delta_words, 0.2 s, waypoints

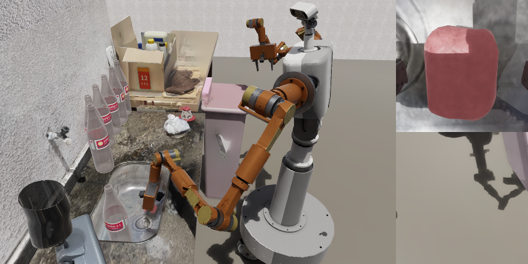R 426 694 1729, 19 97 -15, -86 23 45, 84. L -212 988 860, -19 98 2, 10 0 99, 68. Base. Head 36 38. Camera 862, 0 56 83, 100 0 0

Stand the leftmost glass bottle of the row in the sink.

R right 0 L right 1 up 26 tipaway 0 open 1 B500500500 E500500
